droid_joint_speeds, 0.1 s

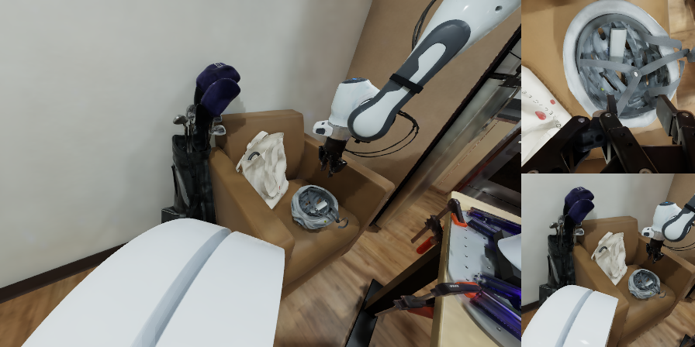R joints 4 35 -7 -126 -9 159 -59, 527 -38 83, -3 -11 -99, -91 40 -2, 43. Camera 333 600 472, 53 -61 -59, -70 -71 10

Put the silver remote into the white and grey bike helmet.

[0.00, 0.00, 0.00, 0.01, 0.00, -0.01, 0.00, 0.51]
